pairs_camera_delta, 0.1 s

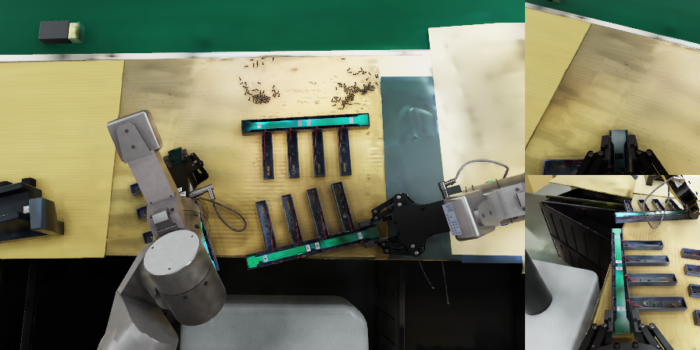R 161 87 579, -83 30 48, -23 -95 20, 23. L -137 -25 617, -19 -52 83, 94 -33 0, 22. Camera 612, -6 -19 -98

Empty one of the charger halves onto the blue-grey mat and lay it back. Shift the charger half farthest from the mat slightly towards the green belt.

R: position x=-1 y=+0 z=-10 rotation rx=-1.0 ry=+0.1 rz=+0.4 grip=-23 | L: rotation rx=-0.1 ry=+0.1 rz=+0.0 grip=-22
